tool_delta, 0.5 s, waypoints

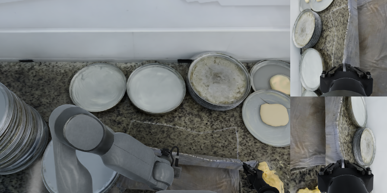R 442 1079 218, -8 68 73, 8 -73 68, 10. L 102 1056 264, 23 85 47, -10 51 -86, 10. Camera 1268, 0 89 46, 100 0 0

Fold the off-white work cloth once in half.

R500418497503504501494 L497576518477500496494
